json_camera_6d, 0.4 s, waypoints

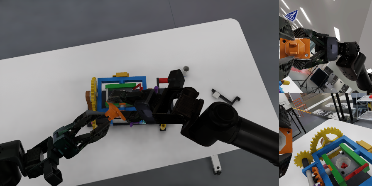R -84 44 880, -79 5 61, 46 71 53, 50. L -104 75 855, 84 -54 -3, 46 71 53, 34. Camera 1099, 0 -37 -93
{"right": {"position": [-0.084, 0.044, 0.880], "rotation": [0.405, -0.700, 0.588, 0.459, 0.712, 0.532], "gripper": 0.050}, "left": {"position": [-0.104, 0.075, 0.855], "rotation": [0.268, 0.463, -0.845, 0.464, 0.706, 0.535], "gripper": 0.034}}

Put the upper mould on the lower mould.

{"right": {"position": [-0.084, 0.044, 0.880], "rotation": [0.405, -0.700, 0.588, 0.459, 0.712, 0.532], "gripper": 0.037}, "left": {"position": [-0.095, 0.069, 0.854], "rotation": [0.267, 0.464, -0.845, 0.465, 0.706, 0.535], "gripper": 0.035}}
